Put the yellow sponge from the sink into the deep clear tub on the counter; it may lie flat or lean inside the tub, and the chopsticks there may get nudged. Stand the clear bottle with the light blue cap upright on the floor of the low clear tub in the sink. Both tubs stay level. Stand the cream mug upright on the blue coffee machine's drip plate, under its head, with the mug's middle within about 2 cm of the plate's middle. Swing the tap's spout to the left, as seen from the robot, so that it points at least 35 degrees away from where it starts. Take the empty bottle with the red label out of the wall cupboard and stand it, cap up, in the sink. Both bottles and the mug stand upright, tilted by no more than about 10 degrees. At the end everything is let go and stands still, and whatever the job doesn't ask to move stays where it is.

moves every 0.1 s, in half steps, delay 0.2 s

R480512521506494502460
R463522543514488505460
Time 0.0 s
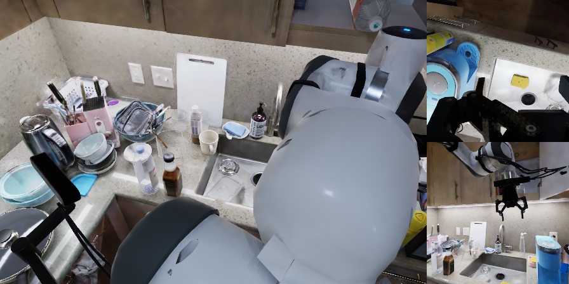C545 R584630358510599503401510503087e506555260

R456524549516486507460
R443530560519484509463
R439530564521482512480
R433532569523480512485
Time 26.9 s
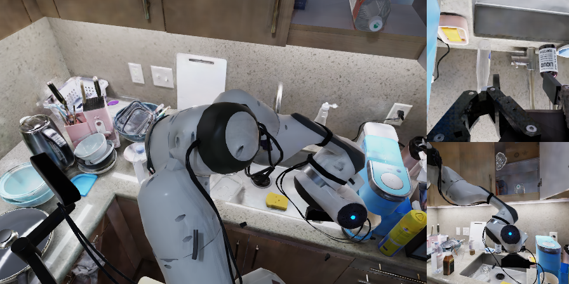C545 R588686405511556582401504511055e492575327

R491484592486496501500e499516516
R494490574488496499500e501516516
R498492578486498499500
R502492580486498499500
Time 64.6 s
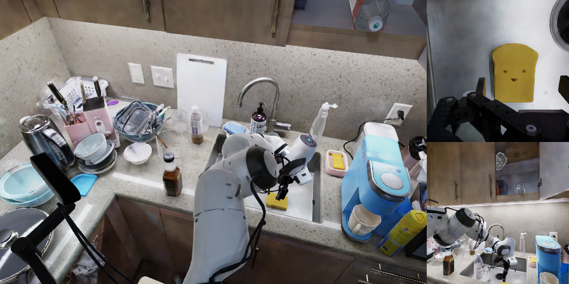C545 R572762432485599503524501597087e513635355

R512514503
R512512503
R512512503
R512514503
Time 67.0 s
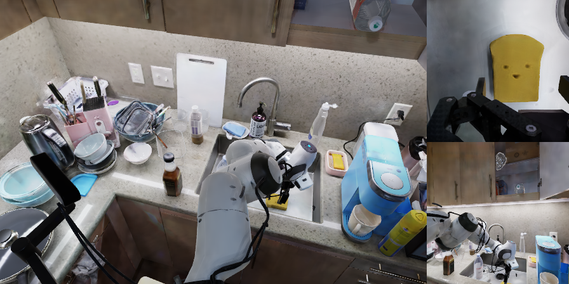C545 R575768432487599503526500597087e516640355

R498500496
R498500496
R498500496
R498500496
R500500496
R500500496
R502504496
R504510498
R504514498
R506518500
R510522503
R512524503
R514528505
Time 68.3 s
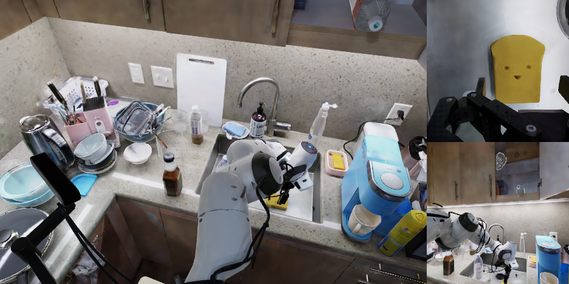C545 R575769431486599504527500596087e517640355

R514532507
R513534509
R513538509500498496500e527536492
R515540509e529536492
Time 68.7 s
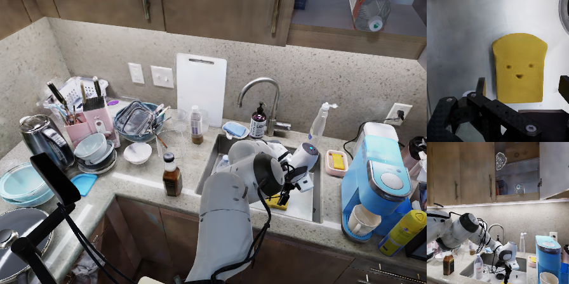C545 R575770431485599504527501596087e518640355

R515538509
R517534509
R519534509
R517534509
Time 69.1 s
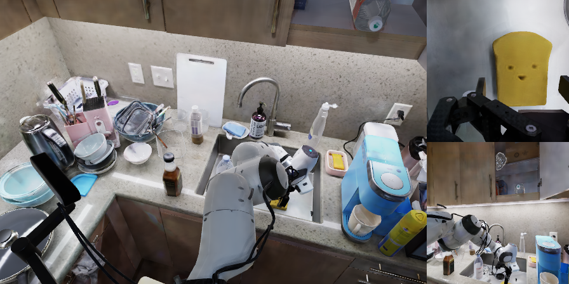C545 R576773430485599504527501596087e520642354

R515538509
R514540507
R514540507
R514540505e525538490
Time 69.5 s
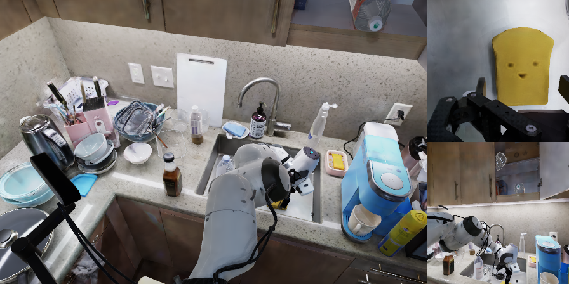C545 R577775430485599504527500596087e521644354

R514540505e527536490
R514536505
R514528507
R514522507
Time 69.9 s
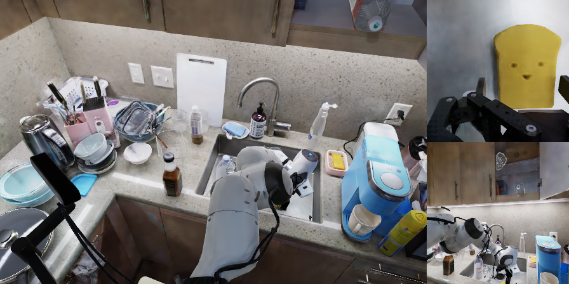C545 R577778429485599503527501596087e523645353

R511520509
R509520509
R509520509
R512520507
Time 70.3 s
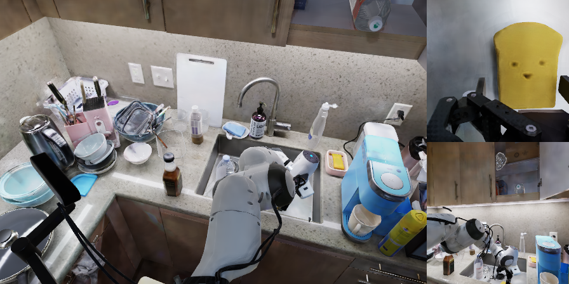C545 R577778429485599504527500596087e524646353

R512518507
R509514509
R505506508
R503500508
